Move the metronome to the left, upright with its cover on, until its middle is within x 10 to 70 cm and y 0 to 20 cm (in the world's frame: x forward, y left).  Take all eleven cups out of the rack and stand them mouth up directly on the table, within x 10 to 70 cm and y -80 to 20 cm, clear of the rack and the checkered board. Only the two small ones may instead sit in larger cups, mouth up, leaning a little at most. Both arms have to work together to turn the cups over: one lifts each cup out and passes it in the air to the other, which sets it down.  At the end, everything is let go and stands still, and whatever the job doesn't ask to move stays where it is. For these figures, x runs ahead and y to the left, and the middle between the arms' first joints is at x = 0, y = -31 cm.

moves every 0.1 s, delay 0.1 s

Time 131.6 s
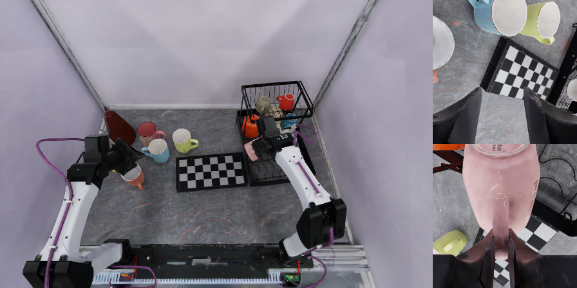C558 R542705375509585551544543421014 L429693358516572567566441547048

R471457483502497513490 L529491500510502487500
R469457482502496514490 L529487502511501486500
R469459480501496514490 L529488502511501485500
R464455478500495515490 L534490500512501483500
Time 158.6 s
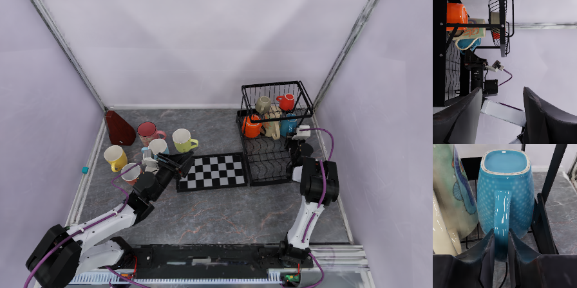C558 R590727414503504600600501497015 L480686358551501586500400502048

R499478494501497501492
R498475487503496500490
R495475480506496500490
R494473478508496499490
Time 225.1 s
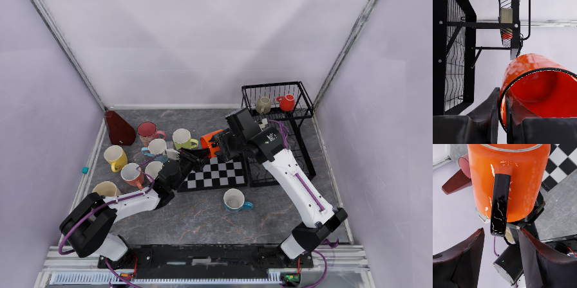C558 R500669359465578552538563432042 L497692369553505585503400504006

R518484475496499495500 L500495499
R523471476501496495500 L498505498498502504495
R528469477503494493500 L496514498496503509495
R530466479506492492500 L495521497494504513495
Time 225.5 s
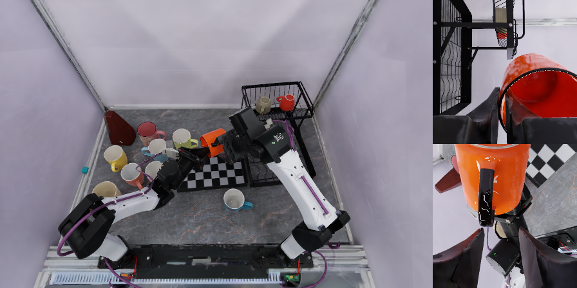C558 R504665353467580550542559431042 L497690369553503585503400502006

R535468493510491490500 L490529495492506519495
R541477507512490488500 L485535493490507523495
R535489512510491488500 L486534492490507521495
R532496519510489486500 L486531488490507523495
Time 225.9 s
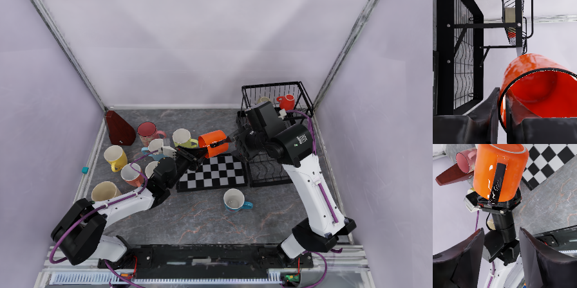C558 R514655352470578555551562441042 L493691368554511583514401504006

R528498523511486486500 L487530485489508524495
R523497522510487488500 L489528485490507522495
R525497528511487488540 L487527483489507523495
R522495532513485488540 L486528480488507525495
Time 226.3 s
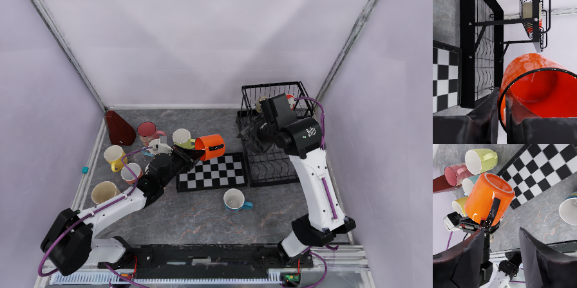C558 R524657358476578558565557449047 L488692366554523581530405506006

R518494531513486490530 L487529480488507524495
R519495536515486489500 L485527477488507524495
R518495539516485488500 L484527476487507525494
R515495537515486489500 L485528477487507524495
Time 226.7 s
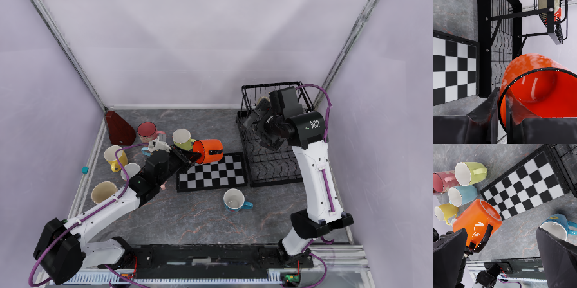C558 R532659365479577561576551461082 L485692362553535578547412508006

R517500541514486488500 L485525475487507525495
R517503544513486487500 L484525472487507526495
R515501541513487489500 L485525473488506525495
R516502543513487488500 L485524470488506525495
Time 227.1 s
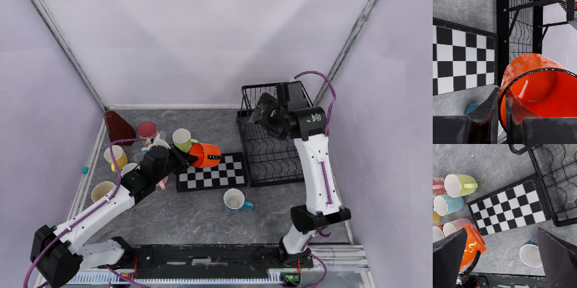C558 R539661375482574565586544474082 L482691358549547573562422509006

R516502545514486487500 L484525469487506527495
R514501541514487488500 L484525472487505525495
R515503545514487487500 L483524472488505526495
R516503546515486487500 L482527471487505528495
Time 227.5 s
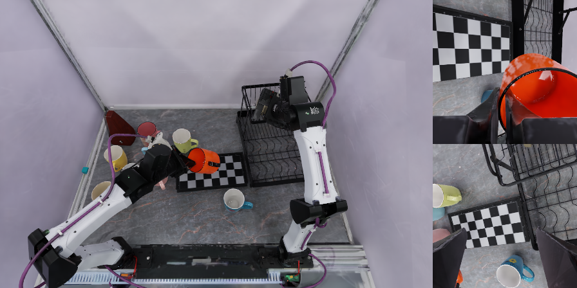C558 R545665385485571568593533487082 L480688352544557569574433507006

R514500543515487489500 L482530472487504527495
R514503546515487488500 L482533472486504529495
R514503547515486487500 L480537472486504531495
R511501544515487488500 L480539474486503530495
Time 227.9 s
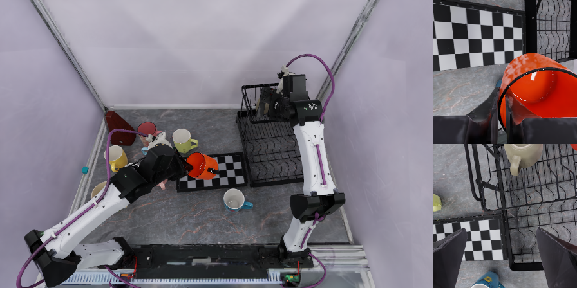C558 R550669395486568572598521499082 L478686346538565566584446505006

R511504546515487487500 L480540472486504531495
R512505548516486486500 L479540472486504533495
R508500542515488489500 L480538476487503530495
R507504537512490492500 L484543476488503531495
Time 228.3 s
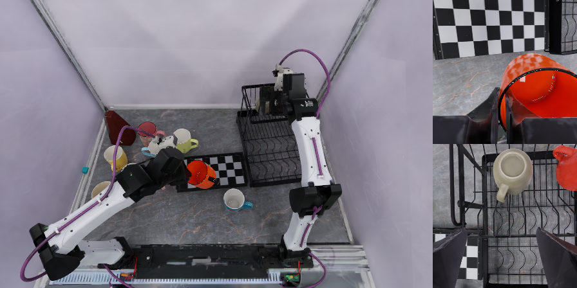C558 R554674406486564576599507512082 L477689341528574561593462503006

R505507530509492494500 L485547476488503532495
R502502523507494497500 L492555478489504532495
R500498517506496499500 L498561480489504530495
R499493513506497501500 L497561484491503527495
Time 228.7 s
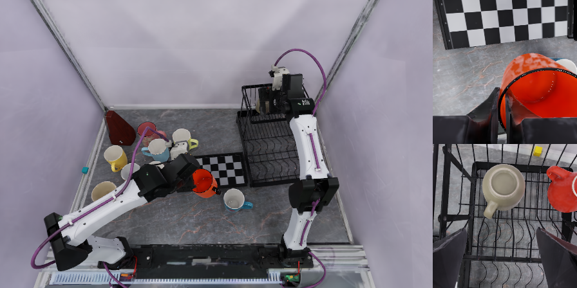C558 R556678412486563577598499518082 L480696337518580557598479499006

R499489511507498502500 L492563487492501522495
R499487510507498502500 L488563490494500518495
R499488509507499502500 L485562491494498515495
R499490507505499502500 L485559492495498515495
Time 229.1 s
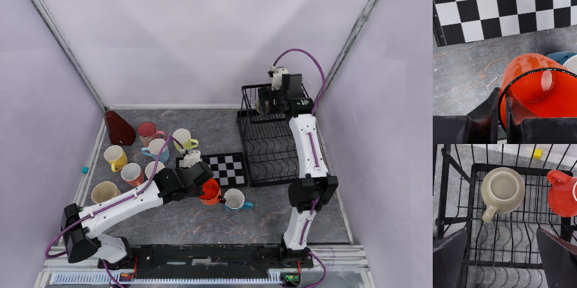C558 R556678413485561578598499520082 L483707335512583554599489496006

R499493505504499502500 L486548492495498513495
R499496502 L482544491494499514495
R499497501 L478541489494498514495
R500499499 L475542488493498516495
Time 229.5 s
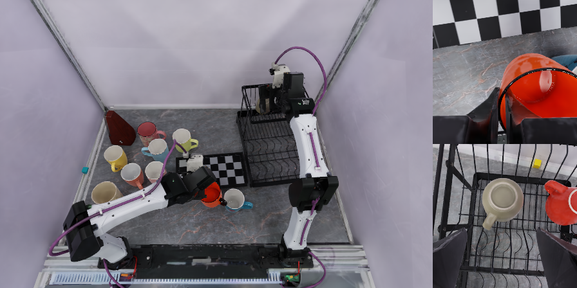C558 R556676415484558580598499521082 L485713335512583554599489496006

R500501498 L473543486493498517495
R500501498 L472542486492498517495
R500501498 L472541486493498517495
L472541486492499517495
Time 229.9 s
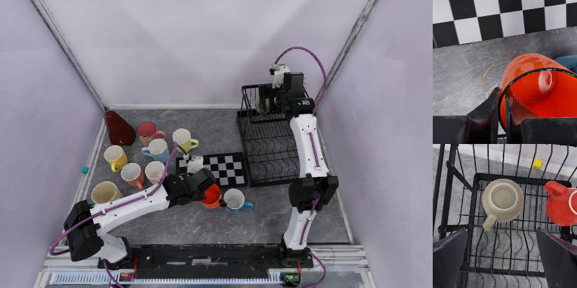C558 R556676415483558580598499521082 L484717335511584554599490496006

R500499498 L472541486492499517495
L472538486492499516495
R500499498 L473535486493499516495
R500499499 L473532487493499516495
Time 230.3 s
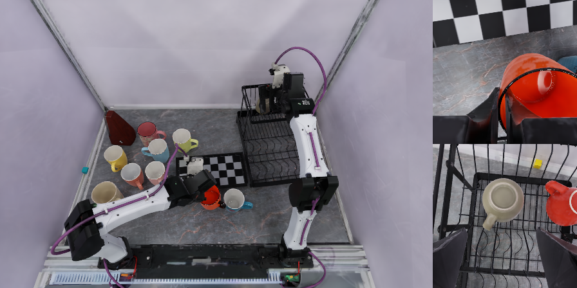C558 R556677415483558580598499521082 L484719335510584553599491496006

R500498499 L473531487493499516495
R500498499 L473531487493499516495
R500498499 L473531486493499516495
R500498499 L474528487493499515495
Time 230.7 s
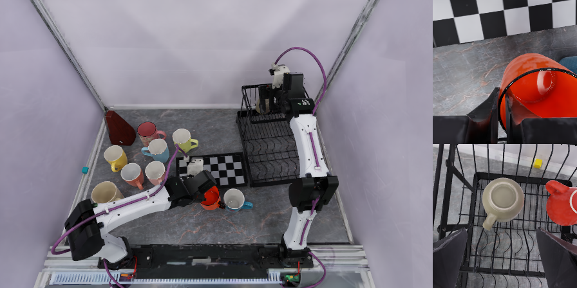C558 R556677415483558580598499521082 L483721334508584553600493496006

R500498499 L478519489494499512495
R500498499 L484508492496499508495
R500498499 L489502494498499505495
R500498499 L493500496499499503495
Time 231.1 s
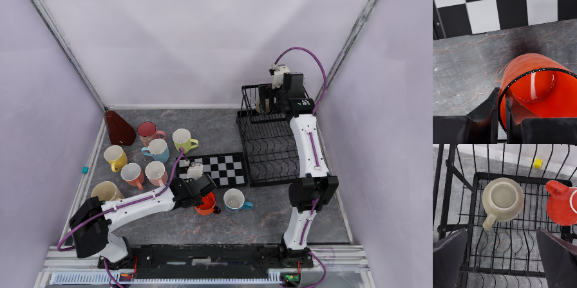C558 R556677415483558580598499521082 L479727332500587549600502497006

R500498499 L496500497
R500498499 L498499499
R500498499 L500499500
R500498499
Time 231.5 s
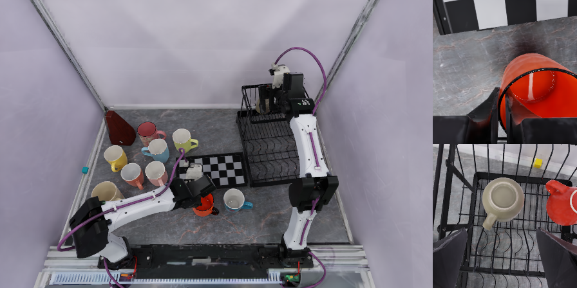C558 R556677415483558580598500521082 L477727331497588548600505497006

R500498499
R500497499
R500497499
R500498500
R500498500
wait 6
R499502509500502500500 L502503501
R499505517500504500500 L504507502501500498495
R498508525500504501500 L503510502
R499522532498505501500 L502513501
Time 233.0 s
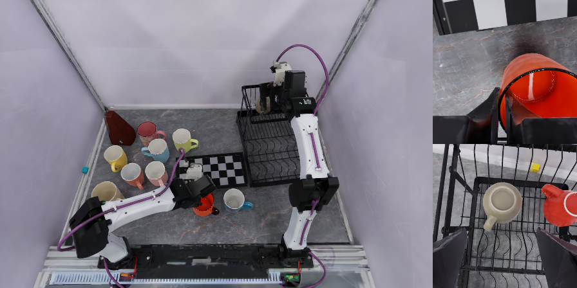C558 R556672416484554582598499519082 L477728331498588548600504497006

R496539533495504500500 L501511500500500500495
R495545531494503500500 L501509500
R495542525495502500500 L502507501
R495535521 L501507500
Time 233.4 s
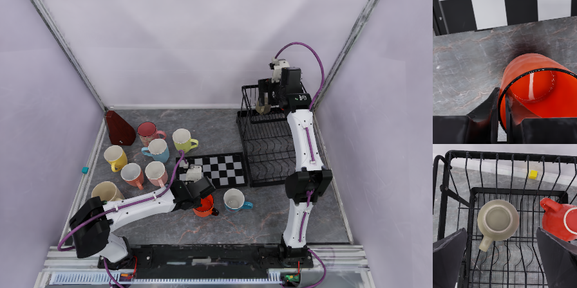C558 R556677423486556582599500516082 L477730331498587549600504497006

R496529518 L501506500499500501514
R497530516 L501506500499500501508
R497533513 L501505500499500501519
R497531511497500499500 L500506499499500501510
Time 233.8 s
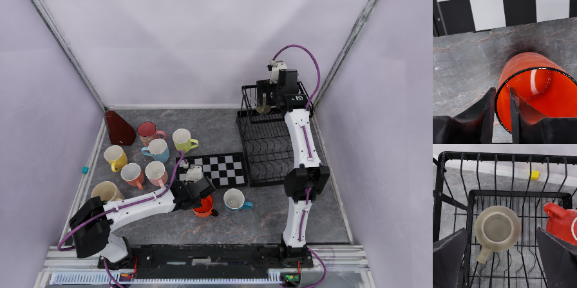C558 R555681426487556582599501516082 L478730332499587549600503498017

R497523509 L495496497498500503509
R497518509 L490486494496501506500
R497518508498500499492 L493471495497501504500
R497519508498500499492 L497459498499500501500
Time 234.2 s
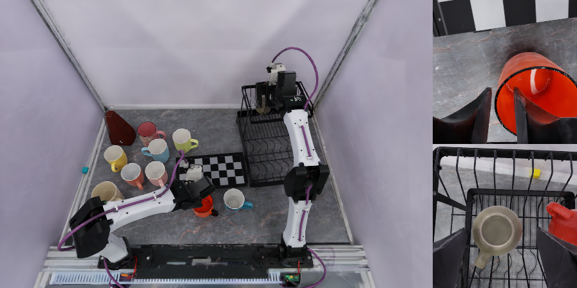C558 R555684427487556582599501516081 L478728332498587549600503498026

R497519507498500499493 L498461499499500499500
R497519507498500499486 L496458498499500494500
R497519507498500499486 L495454498499500488500
R498519505497500499490 L496454497498500485500
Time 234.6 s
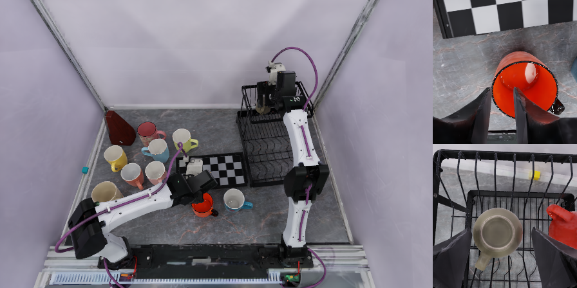C558 R555684428487555582599501516067 L479718333501587550600500498026

R500515503497501499479 L497453501499499480500
R502509501498501499480 L499455504500499477500
R502501498496501500481 L500461506500499474522
R501494496495501500490 L503464509501499471522
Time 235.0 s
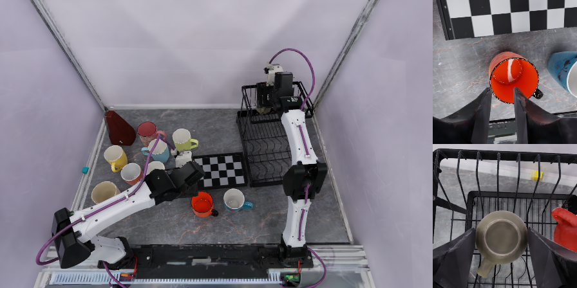C558 R554686429487556582599500516061 L478705335515584552598481502028

R501479494498502504490 L505472508501500472517
R500464492503503508490 L506480507501502474500
R499457491506503510490 L509485506500503477500
R497445484508504515490 L509485507501503477500
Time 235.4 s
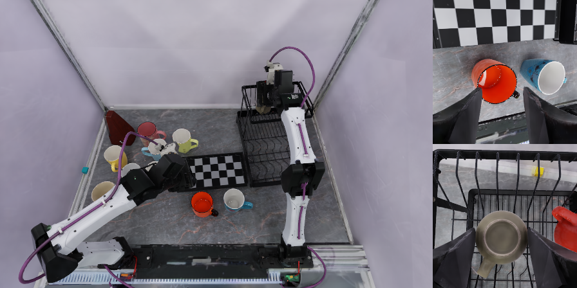C558 R554686429487559580599503514061 L477697338532576556591458505048

R494433477509505519490 L509483509502502476500
R493431474509505520490 L508484508502502477500
R496432475510503516490 L509485504502503482500
R494429466508503517490 L510484506503503480500
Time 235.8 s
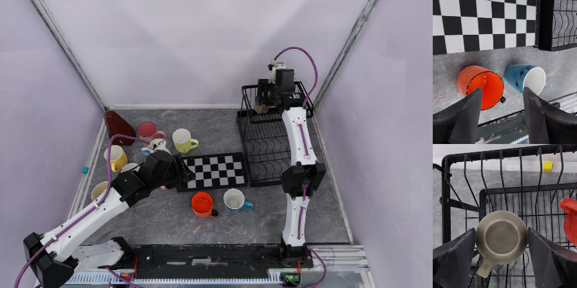C558 R552682426485558580599515508061 L476695342543569558582443507048

R492430458505504520490 L509483508503502478500
R493440462504503517490 L506487507502502481500
R493445466504502515490 L506485505503502484500
R489448461502502517490 L508482506504503481500
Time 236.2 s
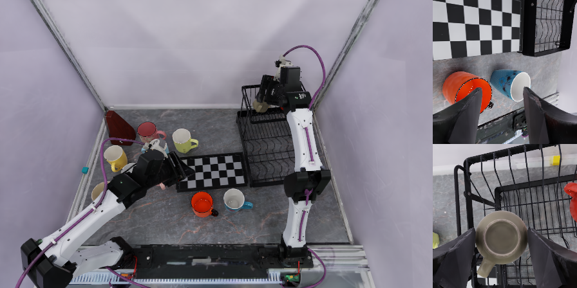C558 R551674420482556581596527502061 L476694345551562560573432508048

R484451453498502520490 L506483509505502476500
R485454453498502518490 L504484509504502478500
R479456446494501520490 L505480511505502475500
R475460443492502521490 L507475512507503473500
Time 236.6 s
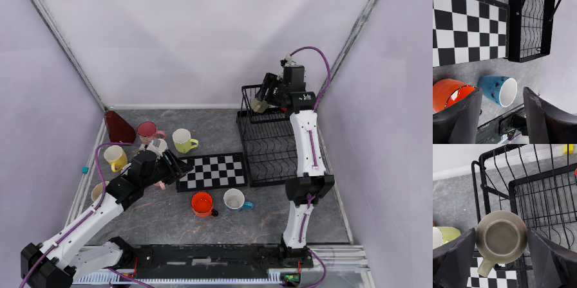C558 R548668414479557580592539496061 L476693348558552563561421510048

R479464455494501518490 L506478509507503477500
R472464456494501520490 L505477509507503475500
R467461455495501522490 L505473510509503473500
R461463455493502524490 L502474514509502469500
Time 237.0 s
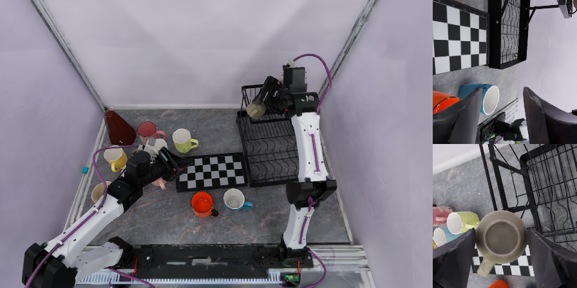C558 R543667405474563573585550486061 L476692352564539566544411510048

R454465452492502526490 L501475515509501468500
R450473453489501528490 L503472515510502467500
R451482456487501528490 L503470514511503467500
R456484461488503528490 L501476511509502473500
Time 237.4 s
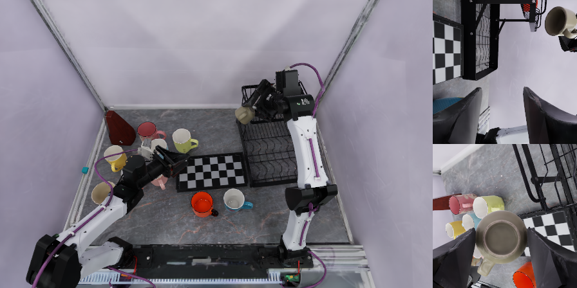C558 R531666396465566567574563476061 L475691359568519571518402509048

R458483464489504528490 L500484508508502480500
R458480466491504529490 L501485501507503487500
R457476469493504530490 L501487497506504492500
R458476470494504530490 L501488494506504495500
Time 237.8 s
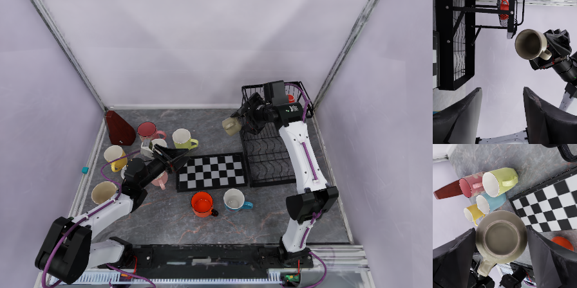C558 R520673387456571555559569458061 L475689363568505573500400507048

R459478471493504530490 L501491494505504497500
R460479472493504531490 L501495494504504499500
R462479473493504530490 L501498494503504499500
R471473480497503525490 L501499495502504500500
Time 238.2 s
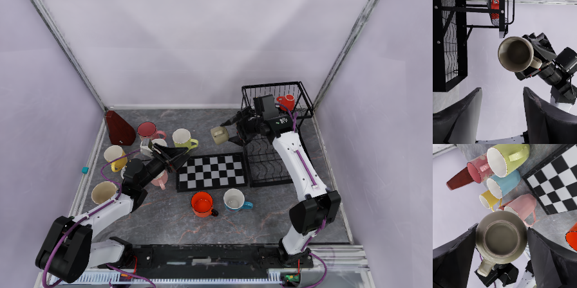C558 R509680380446569548541572443061 L475687363569501572497400504048

R475470482499502522490 L500501496501503500500
R479469484501501520490 L501501498
R482473482501500519490
R483473481501499517490
